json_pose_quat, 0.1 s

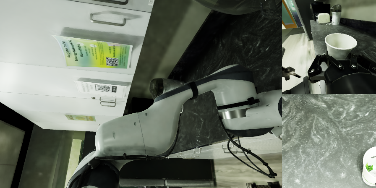R 477 -45 54, 46 81 -35, 86 -50 -3, 74. Camera 142 -604 549, 53 84 -14, -1 -17 -99
{"arm": {"position": [0.477, -0.045, 0.054], "rotation": [0.294, -0.717, -0.401, -0.489], "gripper": 0.074}}

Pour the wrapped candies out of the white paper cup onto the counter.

{"arm": {"position": [0.480, -0.047, 0.044], "rotation": [0.288, -0.709, -0.410, -0.495]}}
